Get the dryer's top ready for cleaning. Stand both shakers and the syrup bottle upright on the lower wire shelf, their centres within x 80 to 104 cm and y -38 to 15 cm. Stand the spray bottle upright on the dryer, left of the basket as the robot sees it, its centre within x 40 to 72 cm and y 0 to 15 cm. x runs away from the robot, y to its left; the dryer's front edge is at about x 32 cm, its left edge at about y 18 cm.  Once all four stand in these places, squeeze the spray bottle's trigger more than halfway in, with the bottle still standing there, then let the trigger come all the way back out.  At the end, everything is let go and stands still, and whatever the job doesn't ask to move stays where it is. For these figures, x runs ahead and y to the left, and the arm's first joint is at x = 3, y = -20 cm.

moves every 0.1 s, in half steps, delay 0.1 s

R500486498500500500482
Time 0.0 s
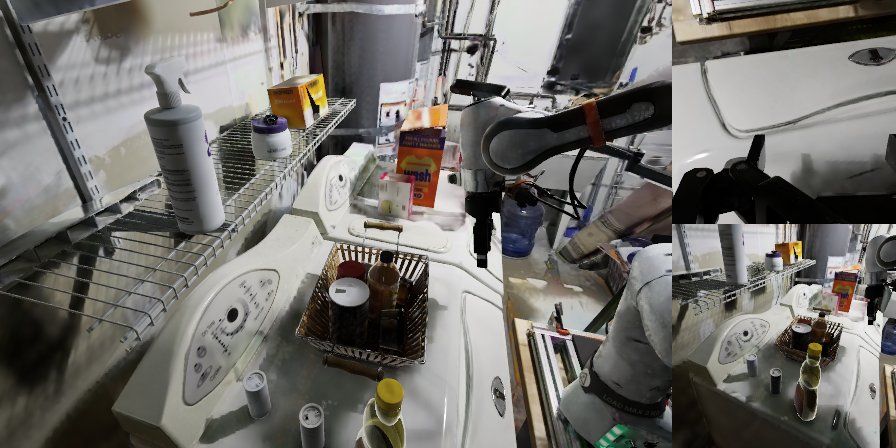C533 R583627401516595474455484412083e657523343

R498474498500500500482
R492446483503500505486
R485420467505502507500
R470402431512504514500
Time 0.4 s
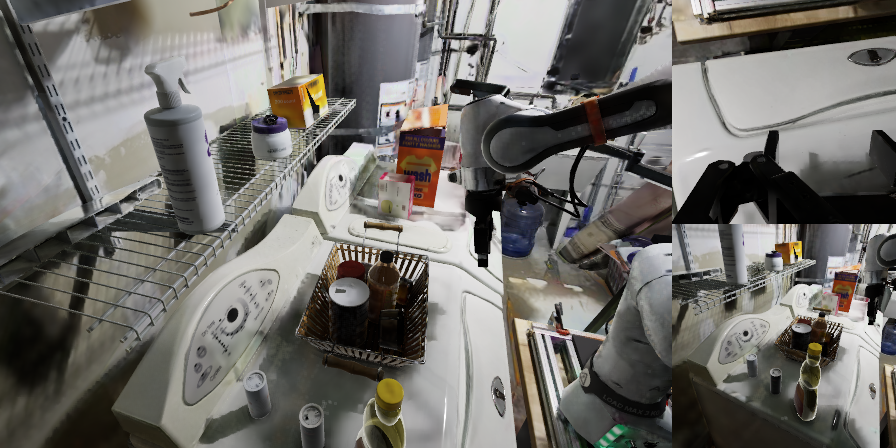C533 R583625400516595475456485412065e659524342

R456394398517506523500
R446398362522506530500
R445406340525506536500
R447424326526504540500
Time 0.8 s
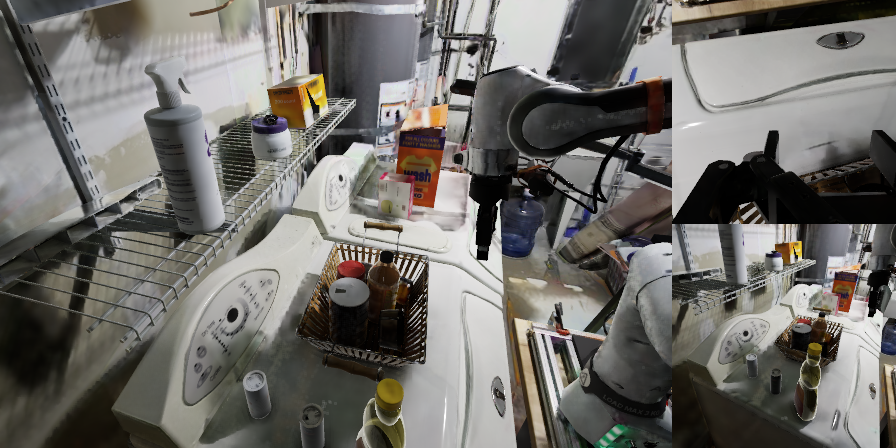C533 R573609384505599485457488411065e672531334

R448436322528504545500
R443450326529504551500
R439460329529504553500
R436468333530502557500
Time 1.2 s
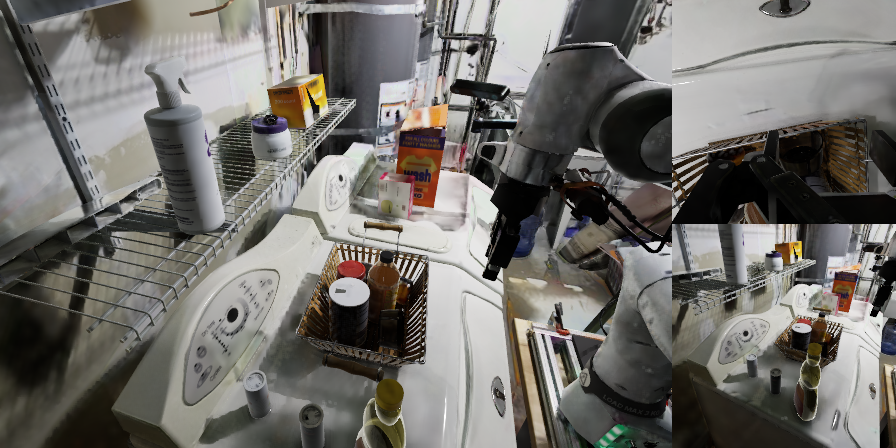C533 R564600360487599497459492409065e687542327

R436472335530500559500
R433480338531496565500
R431484340530492569500
R430494356528488569500
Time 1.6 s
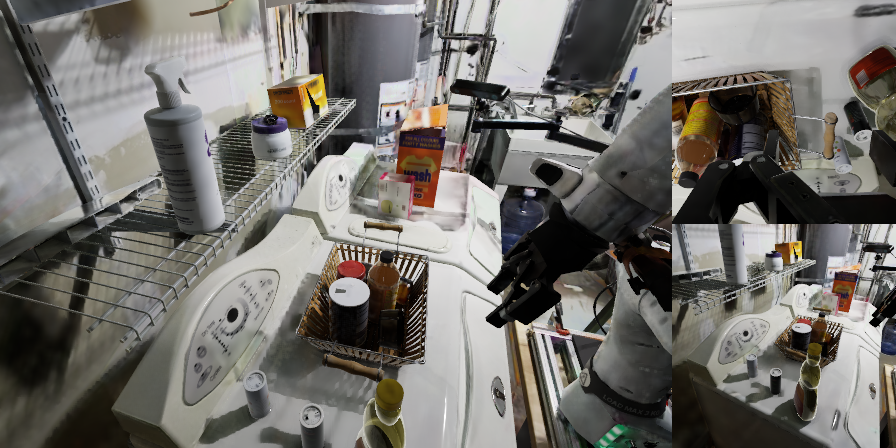C533 R551594329454588513465496406065e699555325

R430502370526486567500
R428512400521486560500
R427518420519488551500
R428526451512490538500
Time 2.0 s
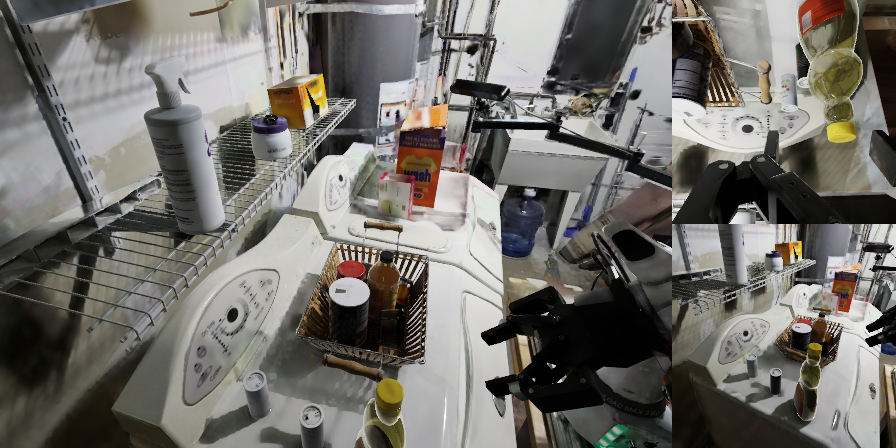C533 R542595311429568519474499404065e703561323

R426534471508494526500
R435530488502498514500
R444526498499500506500
R462516498
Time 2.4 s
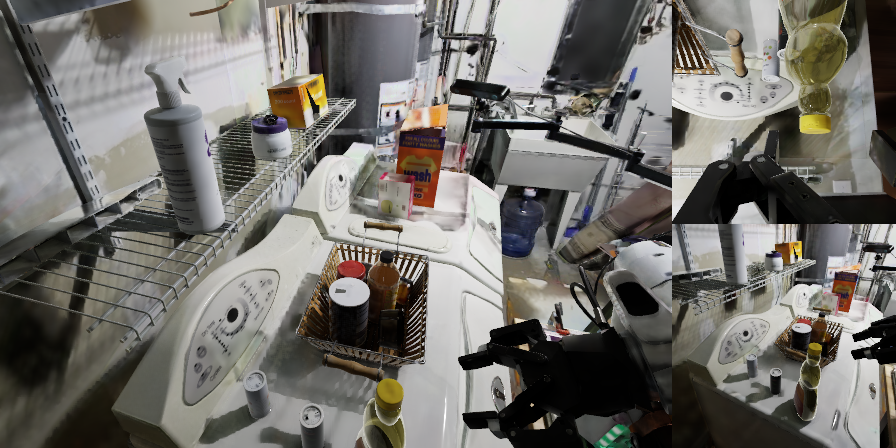C533 R532600307419556520477502403065e698559316

R475508494
R483502489
R488496488
R489494490
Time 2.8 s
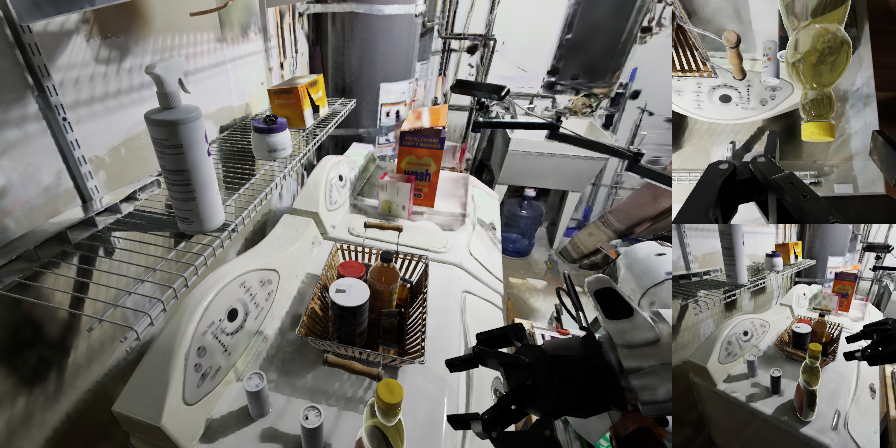C533 R531601307420556519478501403065e695556314

R489494490
R489496494
R490498497
R494500499
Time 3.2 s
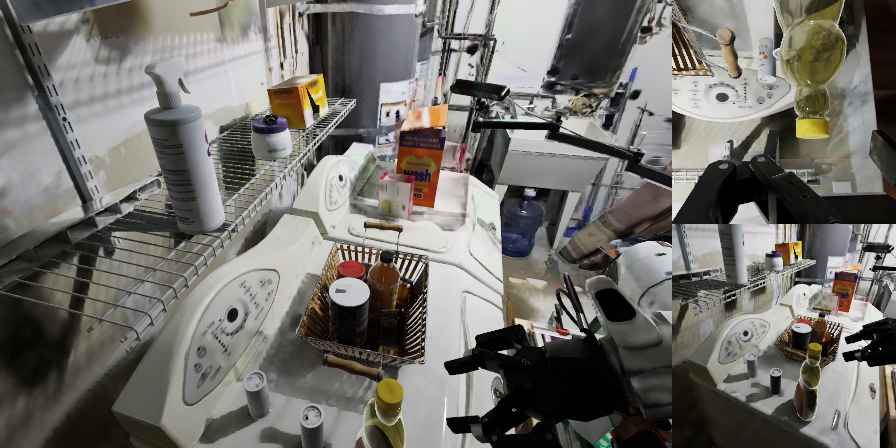C533 R530601306419556519477500403065e694555313

hold
hold
hold
hold
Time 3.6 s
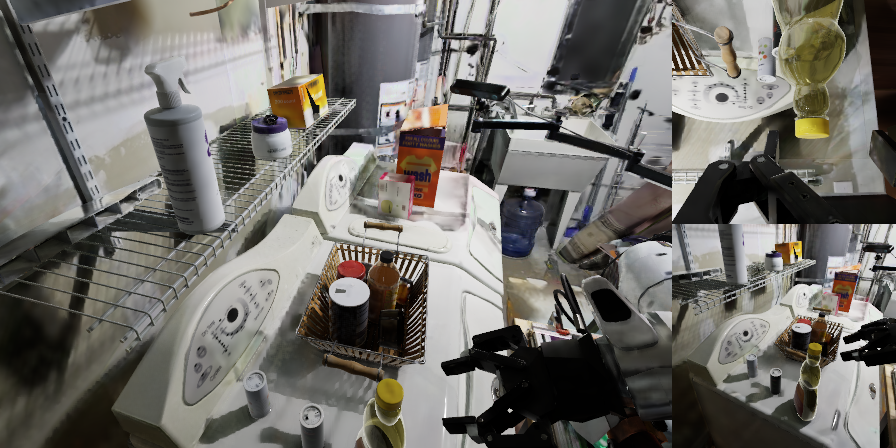C533 R529601306419556519477500403065e693554312

hold
R496506501
R487510504
R470524510
R453538515
R439550519
R433556518
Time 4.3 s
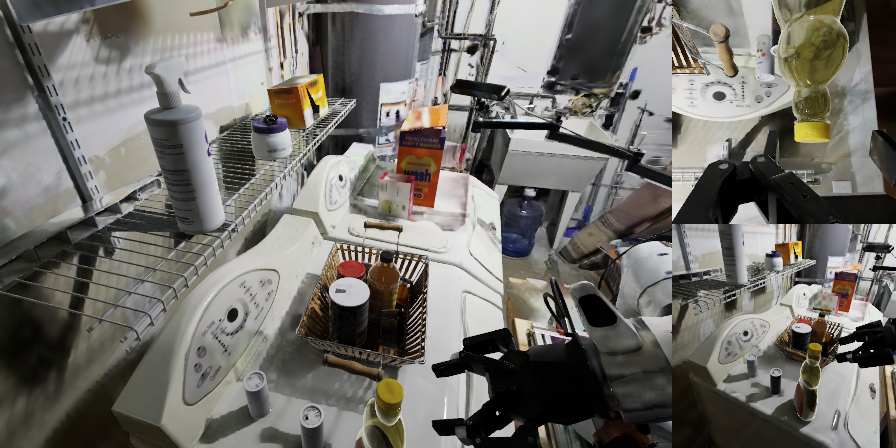C533 R524604308418554519478501403065e687551309

R433552514
R436548507
R451536501
R464526497
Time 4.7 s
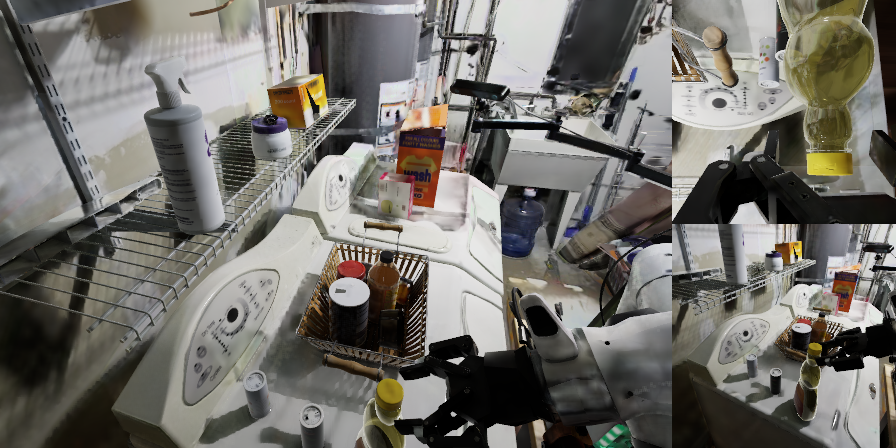C533 R515611311419555520476500403065e674544303

R481516495
R491508493
R497504493
R499502496
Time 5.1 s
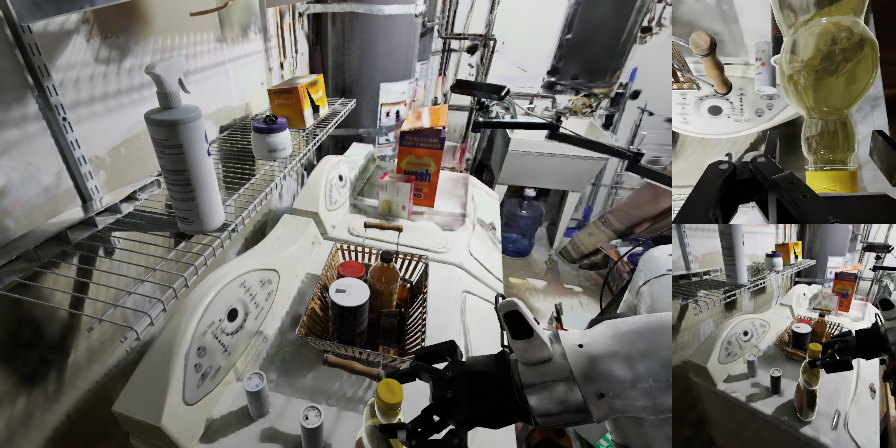C533 R513613311419556519476498403065e668542302

hold
hold
R498500500504498501460
R498500502502498500460
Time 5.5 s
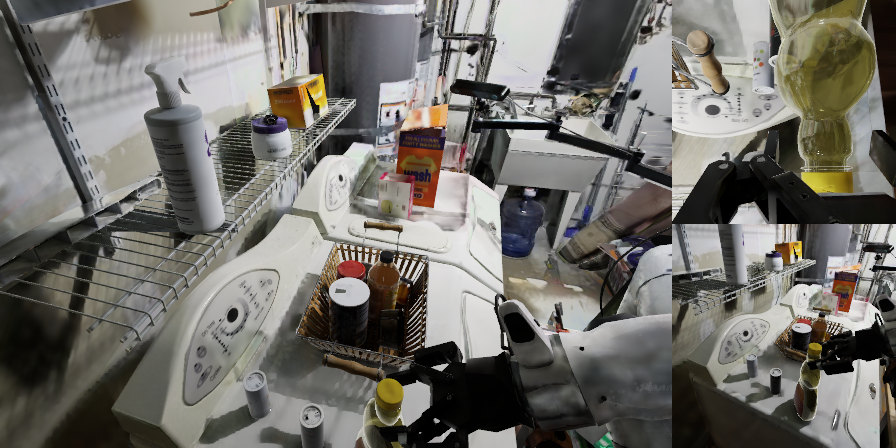C533 R513613310419556519477500403064e668542302

R500500502500500500460
R500500502498500500460
R500500500498500500460
R502500500498500500467
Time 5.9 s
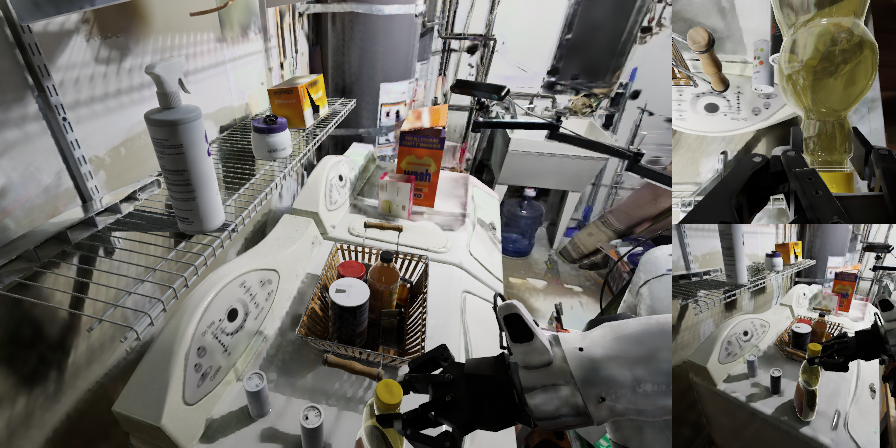C533 R513613310419556519478501402030e668542301

R502500500498500500470
R502500500498500500470
R502500500498500500470
hold
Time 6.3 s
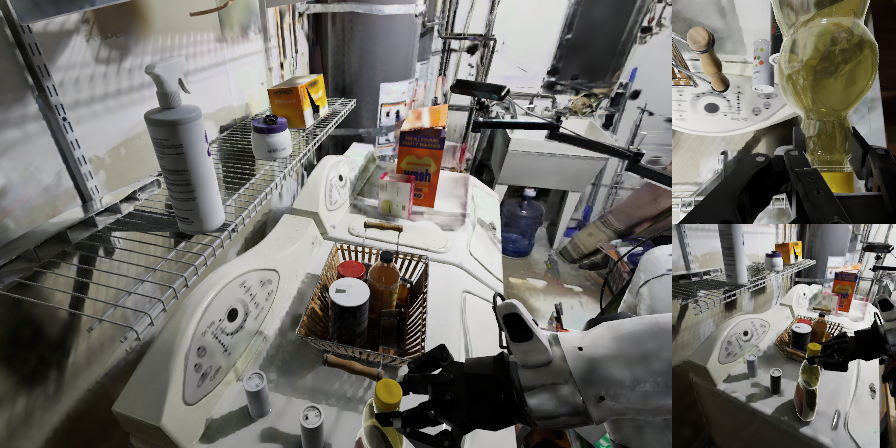C533 R512613310419556519478500402030e667541302

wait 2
R503502496
R503492496
R503484496
R502484498
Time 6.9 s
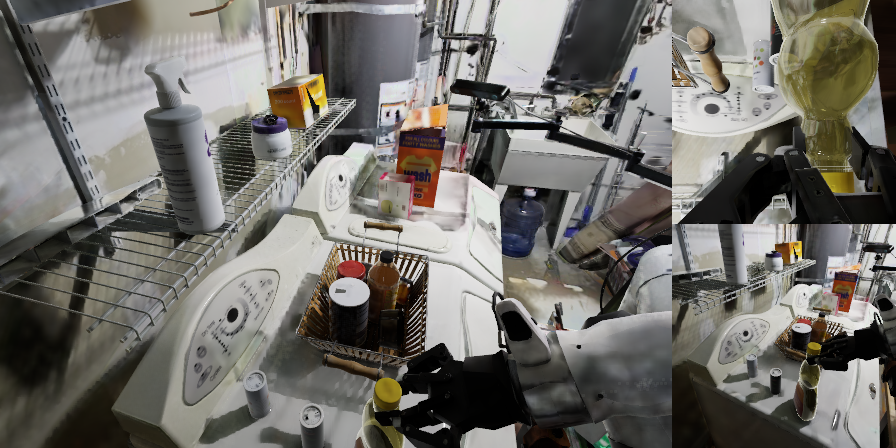C533 R513613310419556518478500402030e667541302

R502484500
R500484502
R499484504
R499484504
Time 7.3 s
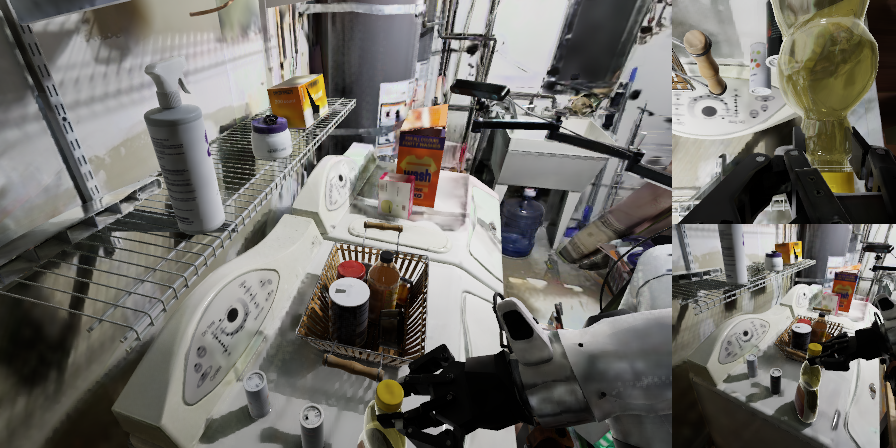C533 R513613310419557517478499402030e668540303

R499484504
R497484504
R497484504
R497486504
R498488502
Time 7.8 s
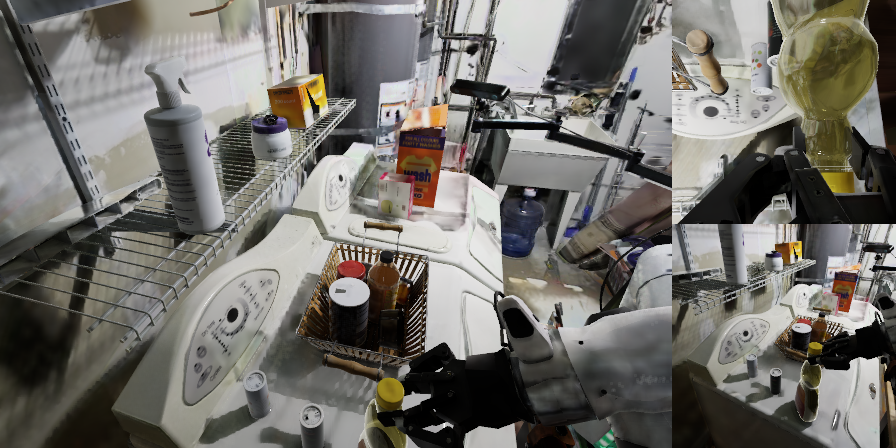C533 R513612310419557518478499402030e668541303

R498490500
R498494500
hold
hold
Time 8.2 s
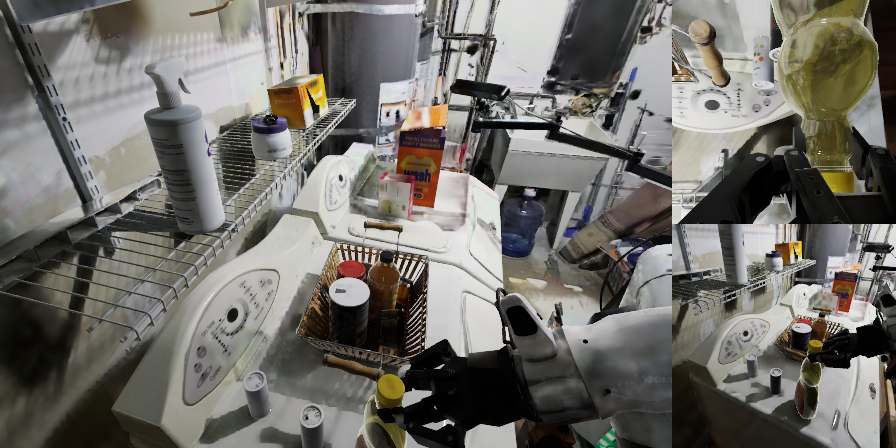C533 R513611310419556518478500402030e669541303

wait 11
R498492500
R498480500
R498448498
R499422494
R495382491
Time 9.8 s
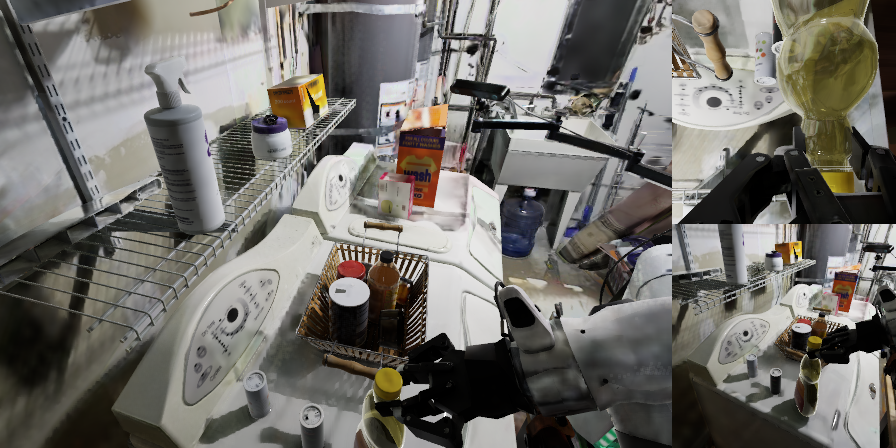C533 R512607311420556518478500403030e670541304

R493354491
R484338498
R473332504
R457338516
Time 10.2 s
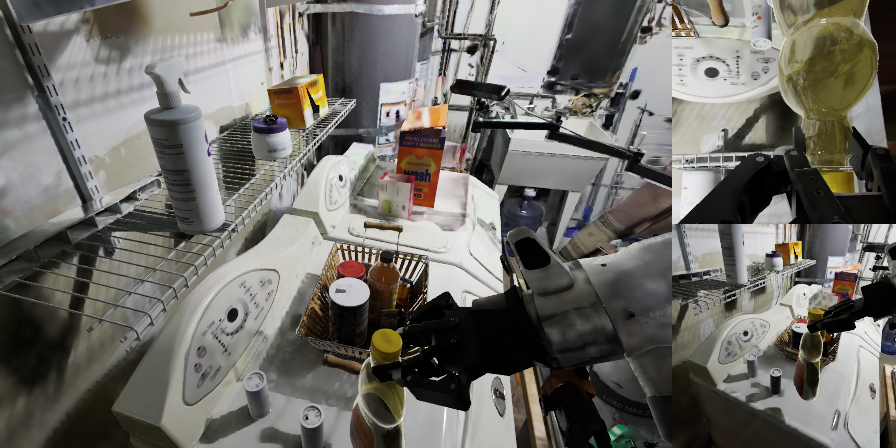C533 R510587311419557517478498402030e674541308

R442348524
R424358535504502499490
R409366543
R394374547
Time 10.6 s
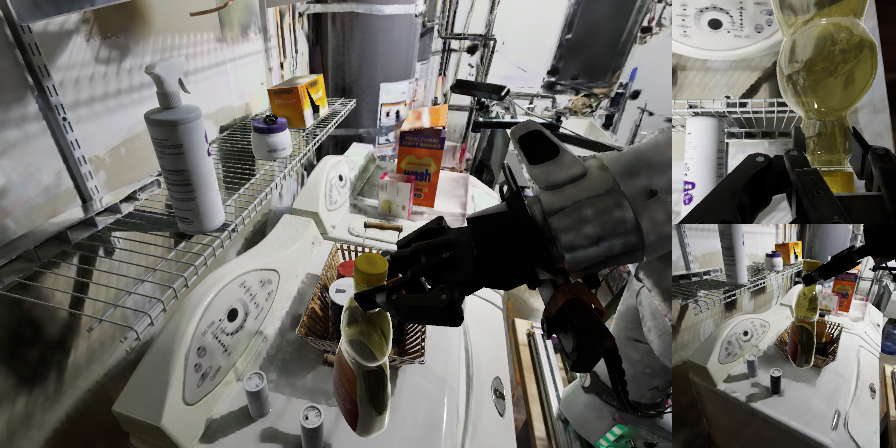C533 R502560316419555519477500403030e669537310

R383378549
R375386550500500498490
R371388550
R368396547
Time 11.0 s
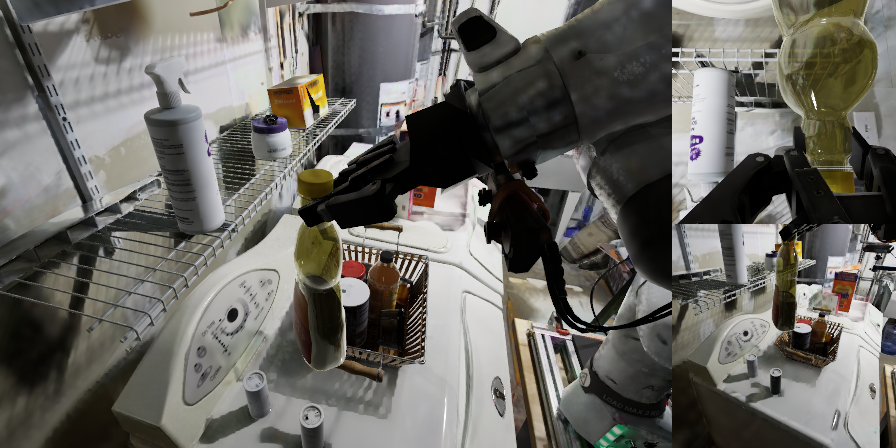C533 R489544325419555520476501403030e656531313

R364402542
R363414538
R363422536496498497490
R374436532494498499490
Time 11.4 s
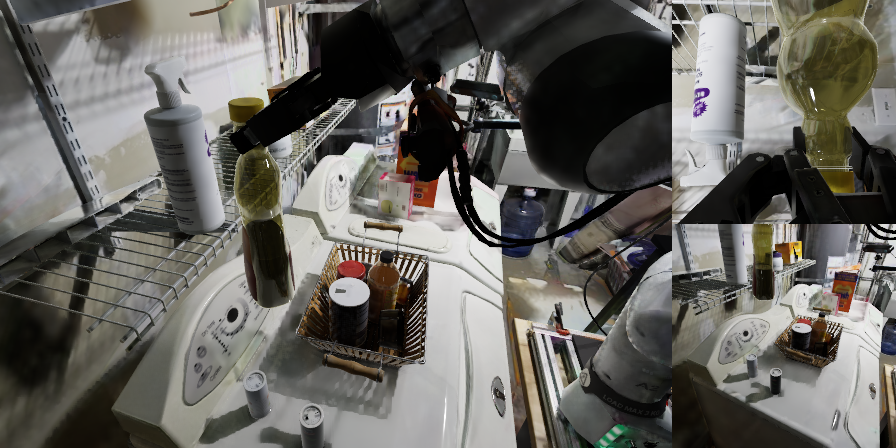C533 R470529337420555523475504403030e636525323

R383444525492498501490
R399454515490498502490
R412462509489498504490
R419468504487496504490
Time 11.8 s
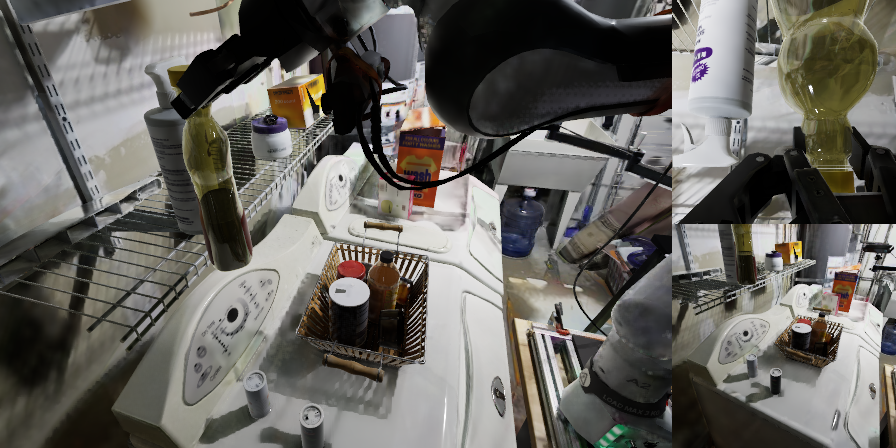C533 R455525345421556525474506404030e620523338

R420472504487496504490
R410480505485496504490
R400492505485494504490
R386514503487494504490
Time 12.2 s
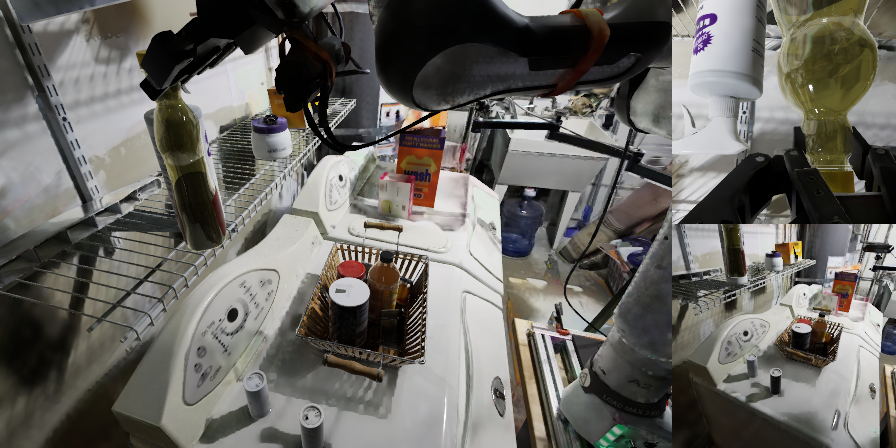C533 R445522352421556525473505404030e606527355

R376530504490494502490
R385540495490496502490
R397542485491496503490
R423528476493496505490
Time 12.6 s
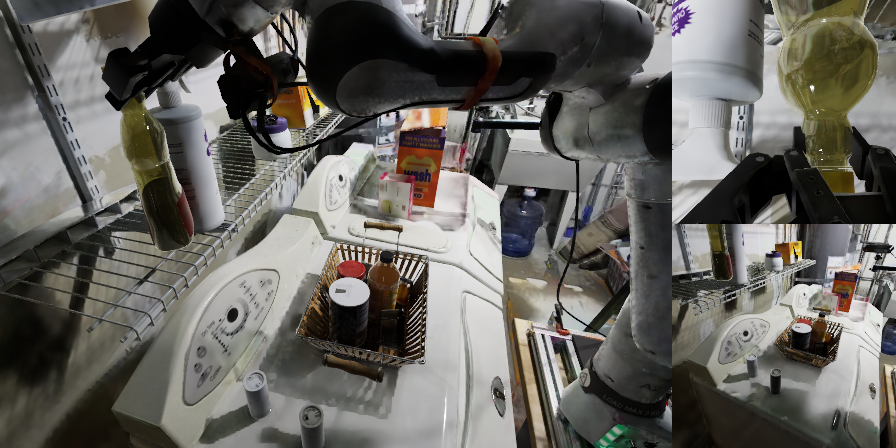C533 R431528358421557523474502404030e592535362

R446512470497496506490
R469494463497496506490
R484482459499496504490
R492478456501496504490
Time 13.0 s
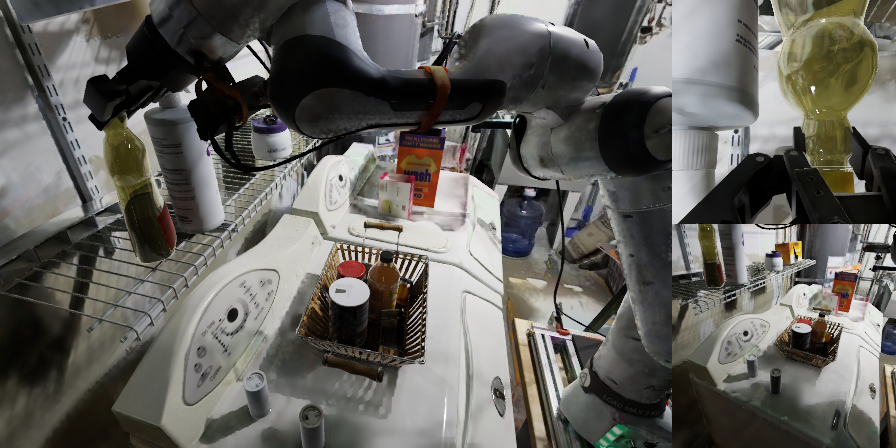C533 R423534360421558521474500403030e584542363

R495480455
R495484455
R494488457
R495490463
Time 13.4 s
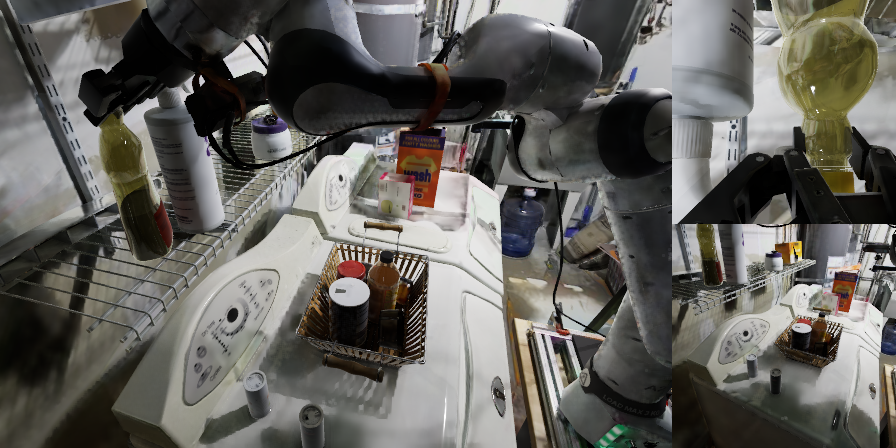C533 R423532358420557521475501403030e583542362

R495494477
R497498491
hold
R499502506
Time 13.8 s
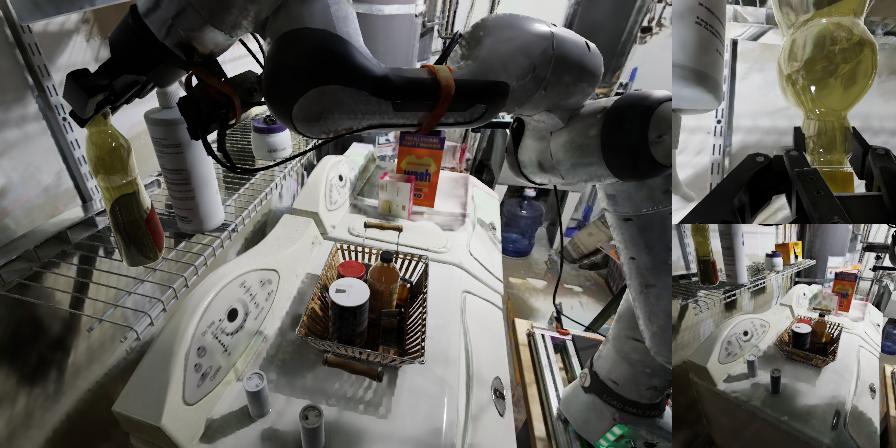C533 R422531354420556520476501403030e583542361

hold
hold
hold
hold
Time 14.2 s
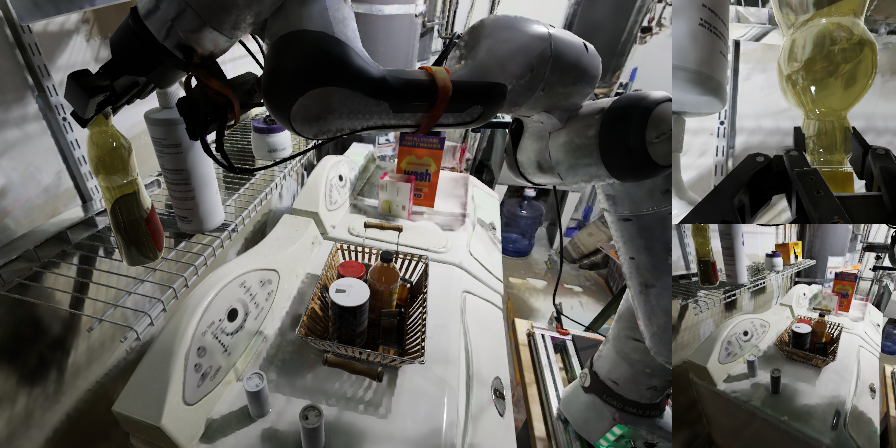C533 R422532355420556521475500403030e582543361

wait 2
R501498492
R500498486500498500490
R500498484
R501498480
R501498480500496500490
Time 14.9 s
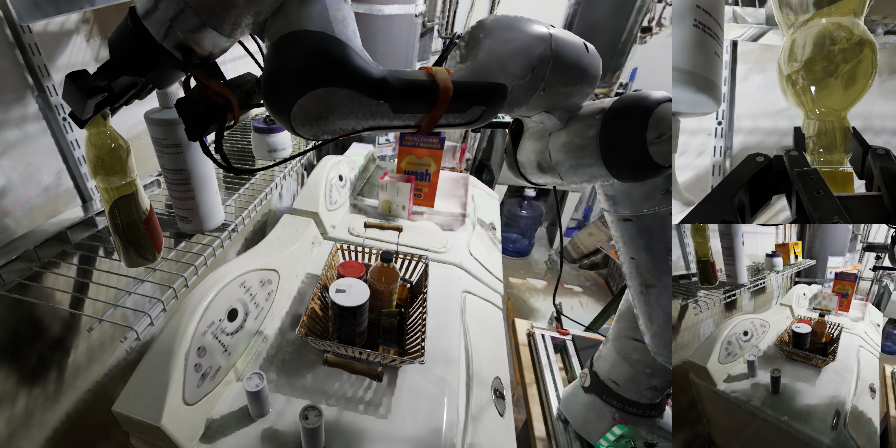C533 R422532354420556520476500403030e582543361

R501498482
R499500480
R499500478500496500490
R499500478
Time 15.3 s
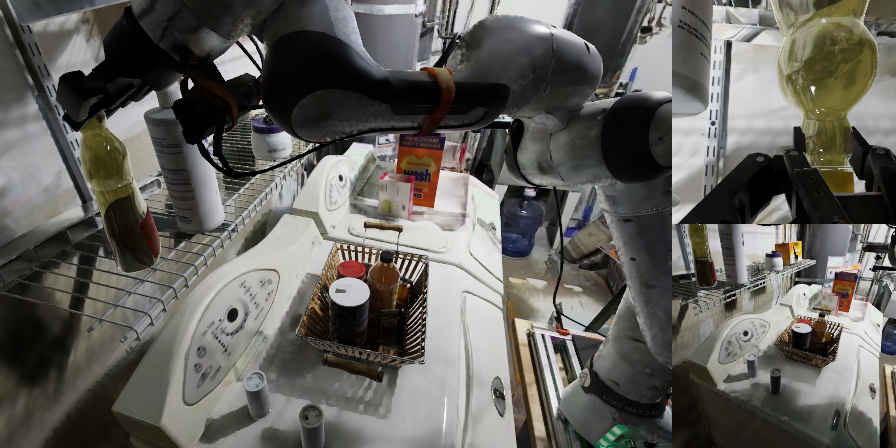C533 R422532351420556519477500403030e582543360

R499502480
R499506480500496500490
R498506486
R498512488
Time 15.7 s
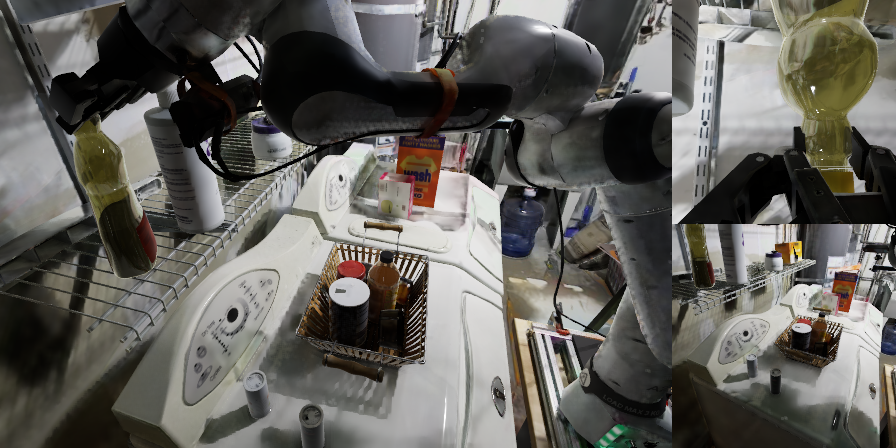C533 R422532349419556518478500402030e582543360

R500516488
R499522490
R499524492
R499522496
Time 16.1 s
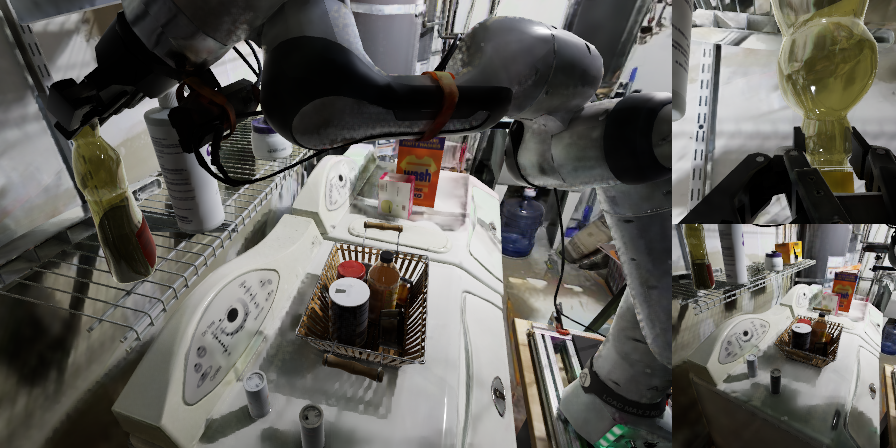C533 R422533347420557518478500402030e582543360

R500522500
R501522504
R503518505
R503520505
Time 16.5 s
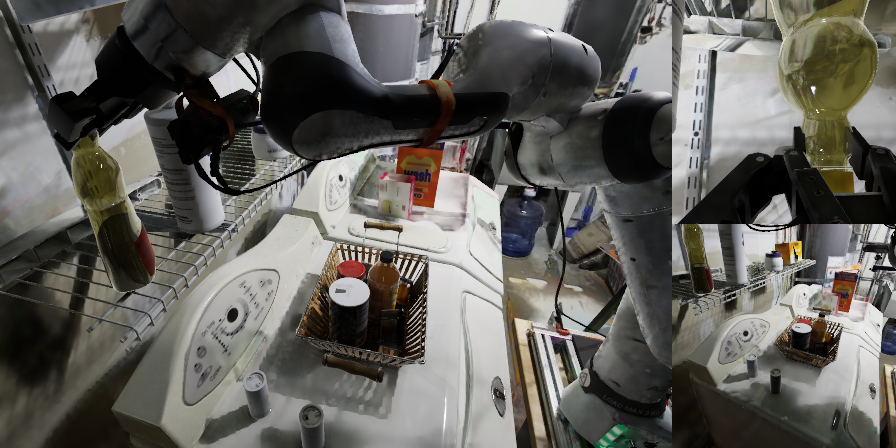C533 R421536346419557517479499402030e582543360

R506522503
R508522503
R508528503
R508534503
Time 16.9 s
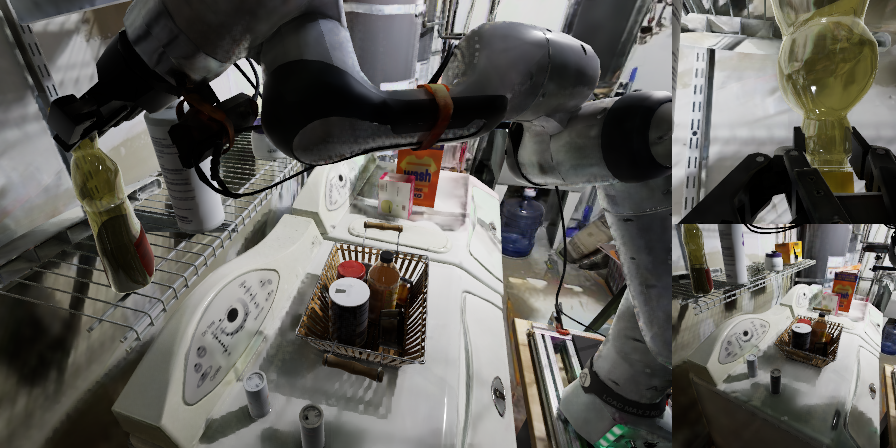C533 R421536346419556517480499402030e582542361

R508536503
R500500500500500500490
hold
hold
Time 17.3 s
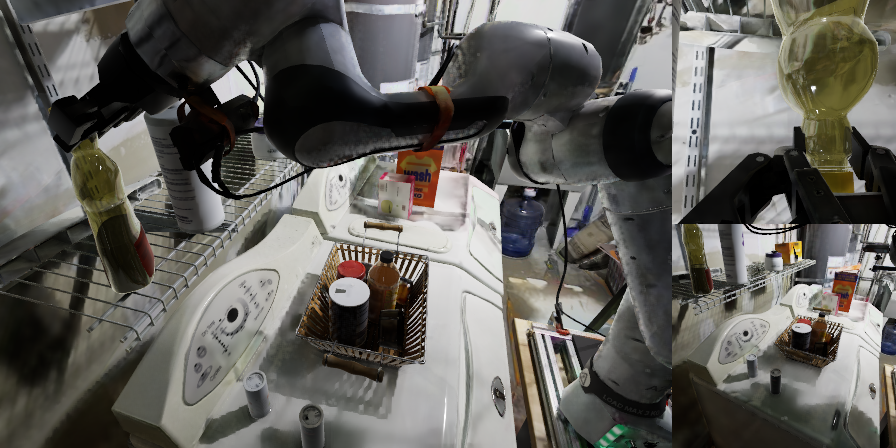C533 R421536346418555517480499402030e583542361

hold
R500500500500500500536
R500500498500500500536
R500500498500500500535
R502506500500500498527
